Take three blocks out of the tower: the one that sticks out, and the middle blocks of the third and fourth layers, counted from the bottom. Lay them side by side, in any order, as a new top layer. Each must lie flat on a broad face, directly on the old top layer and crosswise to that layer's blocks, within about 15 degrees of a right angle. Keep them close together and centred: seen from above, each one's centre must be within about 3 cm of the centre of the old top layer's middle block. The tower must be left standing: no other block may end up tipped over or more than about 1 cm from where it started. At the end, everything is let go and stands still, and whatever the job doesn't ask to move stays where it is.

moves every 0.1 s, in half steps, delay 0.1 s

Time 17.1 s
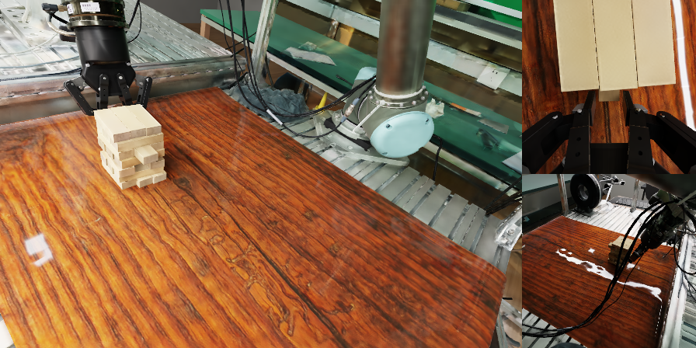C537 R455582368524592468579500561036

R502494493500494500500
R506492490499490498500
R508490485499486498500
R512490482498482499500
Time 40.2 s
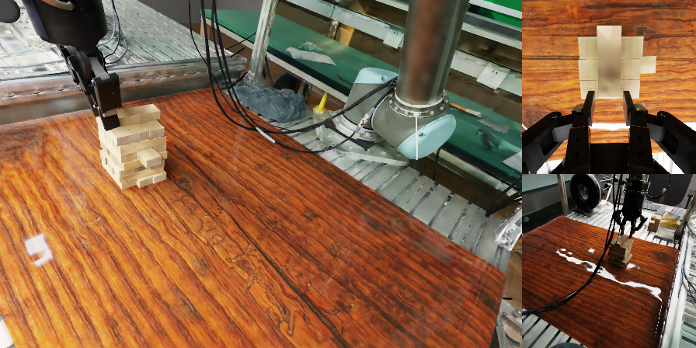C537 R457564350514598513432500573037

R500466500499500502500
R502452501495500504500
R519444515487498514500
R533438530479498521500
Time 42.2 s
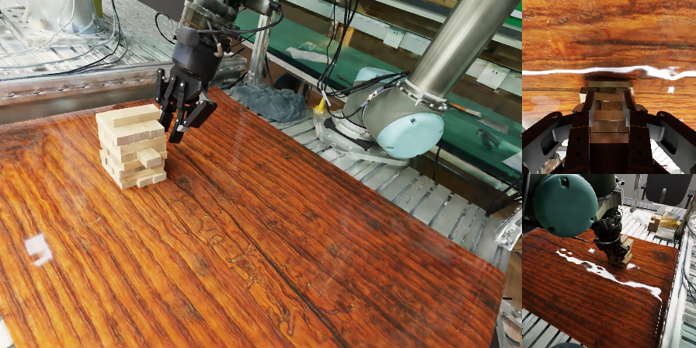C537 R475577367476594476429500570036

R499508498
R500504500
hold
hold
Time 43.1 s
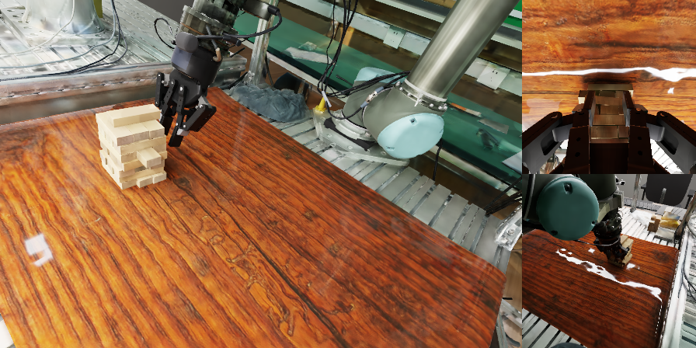C537 R475579366476594476429500570036

R495502495
R491504492500500500472
R491504490500500500486
R488504489
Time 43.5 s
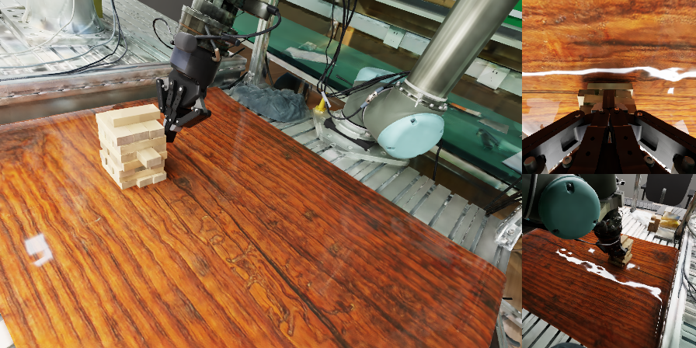C537 R475579366477594476429500570000

R486504487
R485502485
R483502484
R483500484
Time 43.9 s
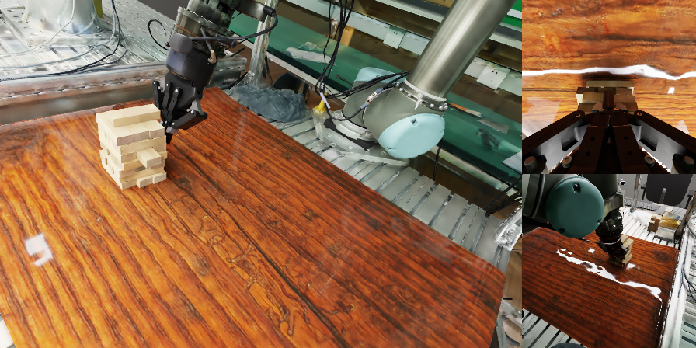C537 R474579365477594476429500570000

R484500486
R486500487
R489500491
R492500494
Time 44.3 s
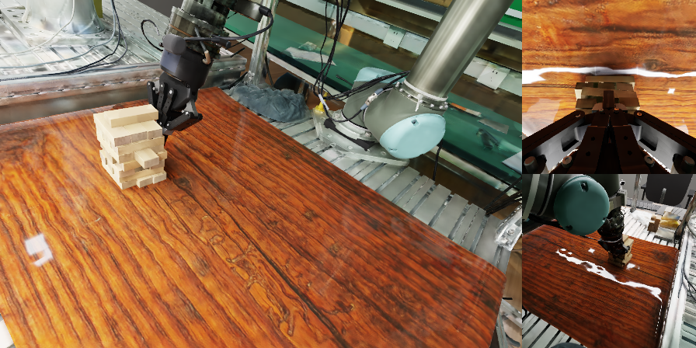C537 R472579363477594476429500570000

R495500495
R497500497
hold
hold
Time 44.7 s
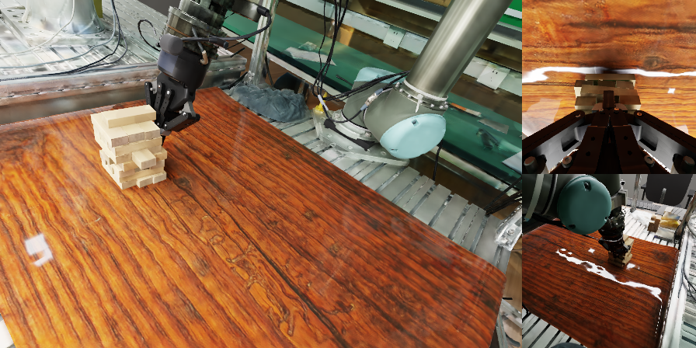C537 R471579362477594476429500570000

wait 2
R504500505
R509500510
R518488518
R526478526503500497500
R532448531508500491500
R532420532513500488500
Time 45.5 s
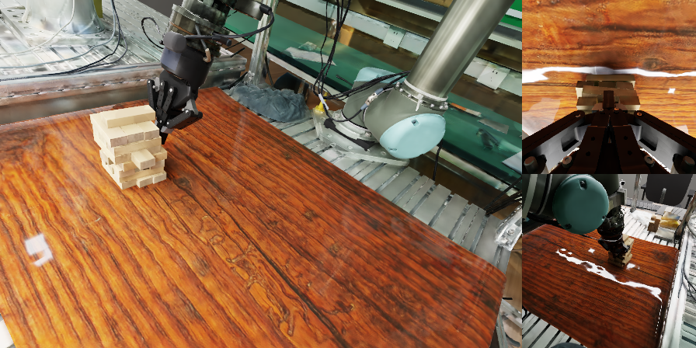C537 R473578363477594476429500570000

R519390522520500482500
R510368512524500476500
R485372484528500473500
R464382460529498471500
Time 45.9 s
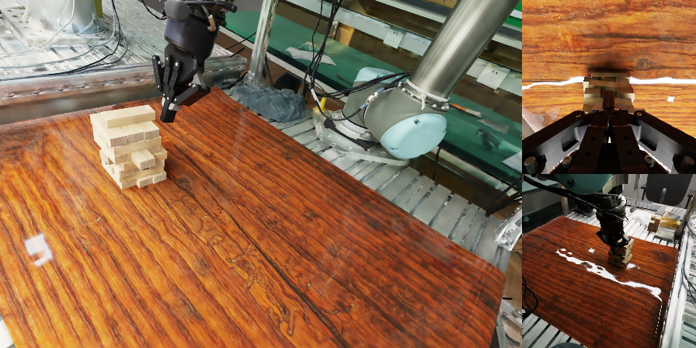C537 R475567366483597483429500570000

R437412433529498471500
R416436410531498470500
R399468394531498470500
R390492384531500470500
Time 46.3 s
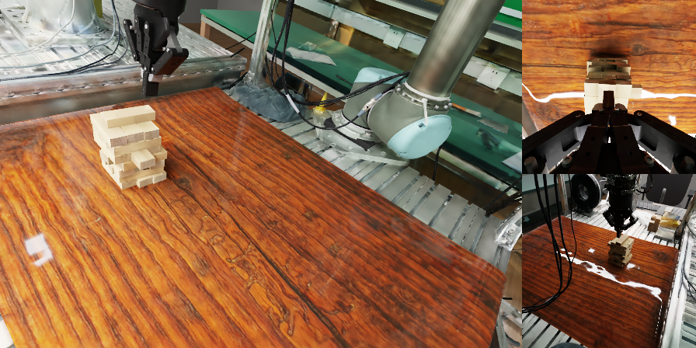C537 R468554359495600495428500570000

R396522390531500470500
R404544398531500470500
R428574423532502468500
R451598445532502468500
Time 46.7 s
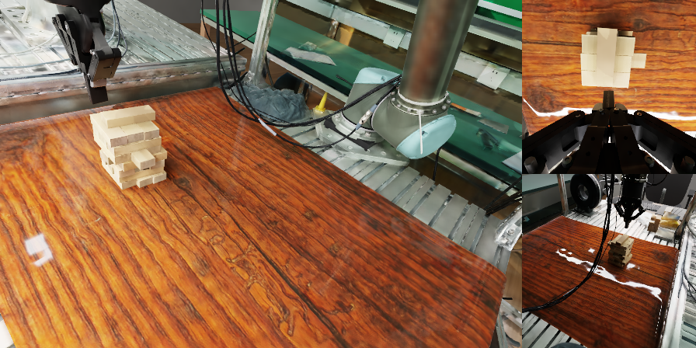C537 R455555346507599508428500570000

R475612472531504468500
R493618490529504471500
R502600501524504476500
R505582505520502482500
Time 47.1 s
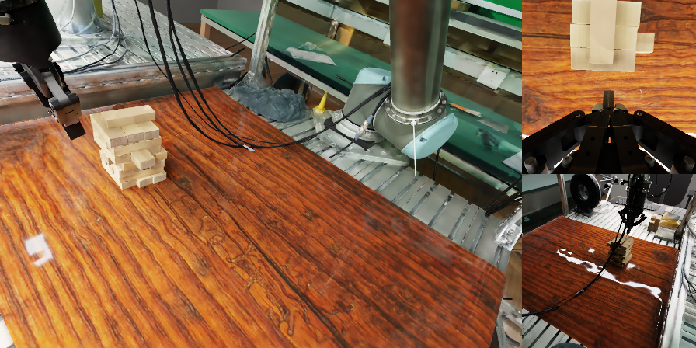C537 R450568341520596520429500571000

R505554505513502488500
R505532505508500491500
R503518503505500495500
R503508503
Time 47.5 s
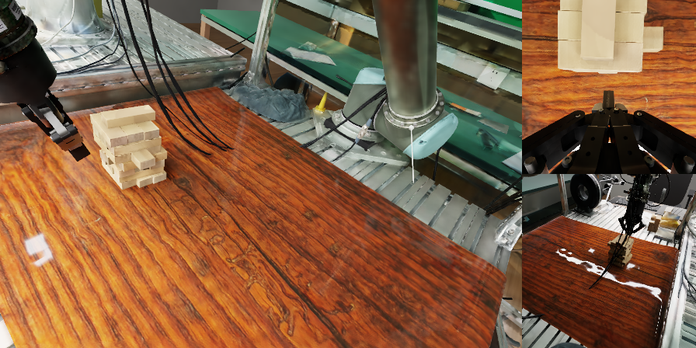C537 R451575341525593526430500571000

R502504501
hold
hold
hold
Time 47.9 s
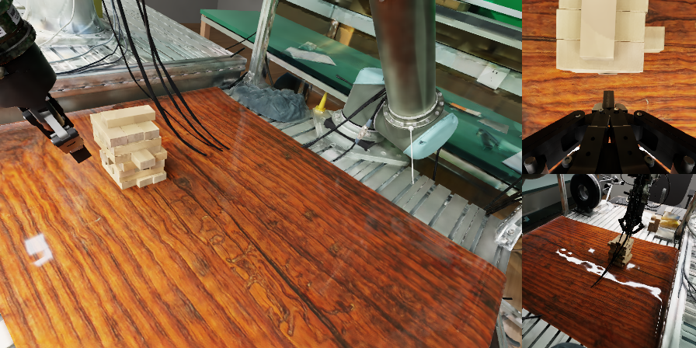C537 R451576342527593527430500571000

hold
hold
hold
R501500502498500501536
R501500502498500501536
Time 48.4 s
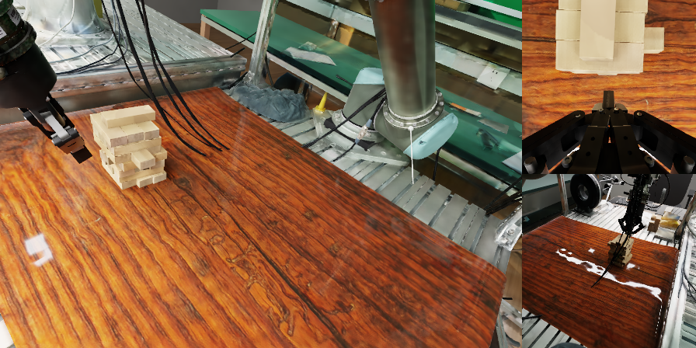C537 R451576342527592527430500571000

R504502505498500501536
R507498509498500501536
R510498514500500500529
R513500515500500500514
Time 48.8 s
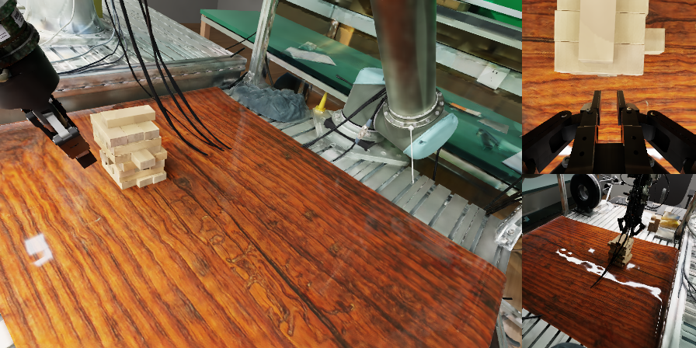C537 R452577342527593526430500571029

R516500518
R516500518
R516500520
R517500522
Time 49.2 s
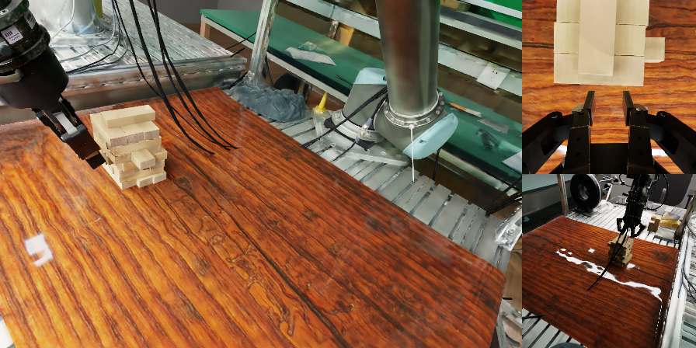C537 R453577344527593526430500571036

R516500520
R516498520
R513498517
R510498514
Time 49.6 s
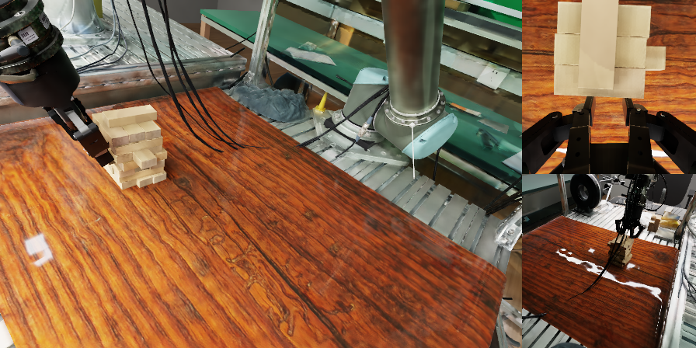C537 R455577346527593526430500571036

R507498509
R504498507
R501500502
R498502501
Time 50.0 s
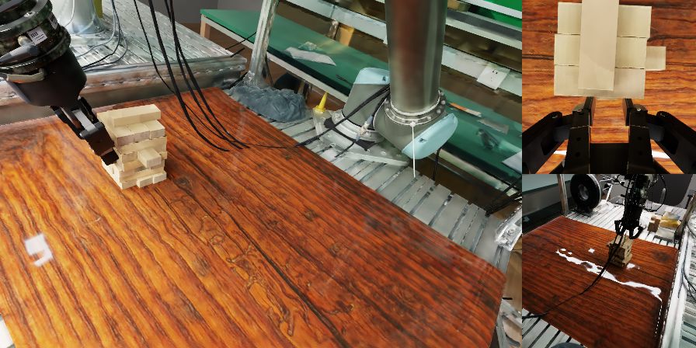C537 R457577347527593526430500571036

R495506497
R493508496
R493508498
R495508497
R495506497
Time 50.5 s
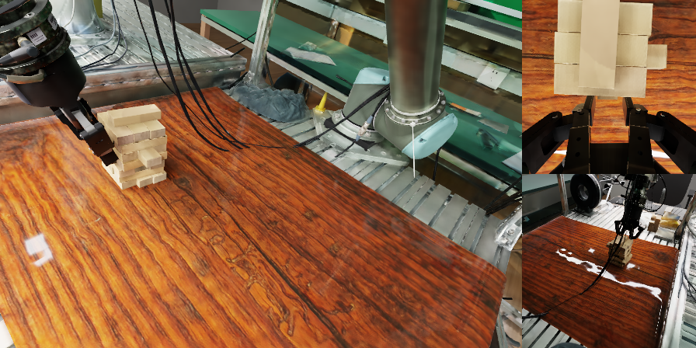C537 R456577347527593526430500571036

R498504499
R498502499
hold
hold
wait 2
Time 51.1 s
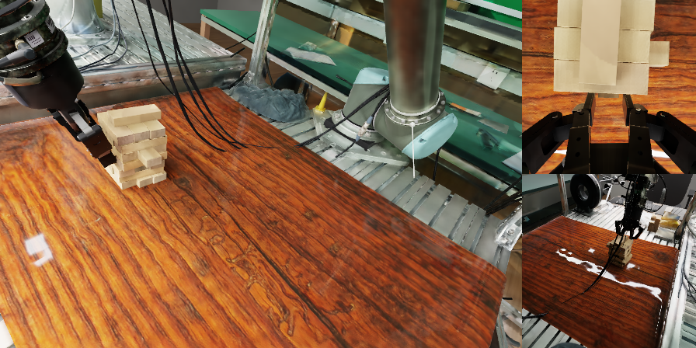C537 R456578347527593526430500571036

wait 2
R502500499500500500487
R500500500500500500487
R500500500500500500487
hold
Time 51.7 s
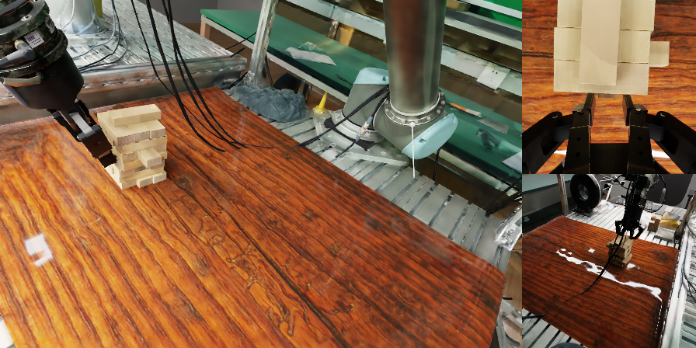C537 R456578347527593526430500571033

R500498500501500502493
hold
R500494500495500505500
R500492500492500509500
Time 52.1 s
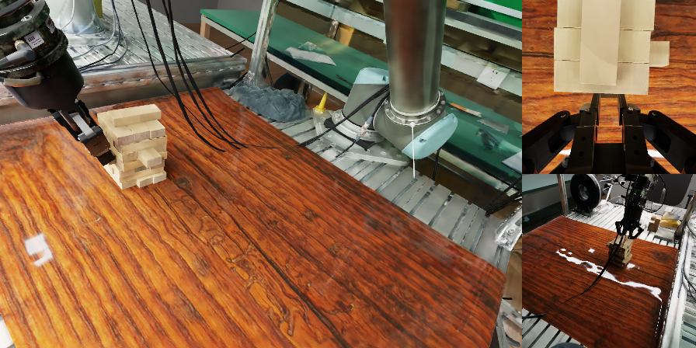C537 R456578347527593527430500571024

R497492497490500509500
R494492493489500512500
R489492491490500509500
R485494490493500506500
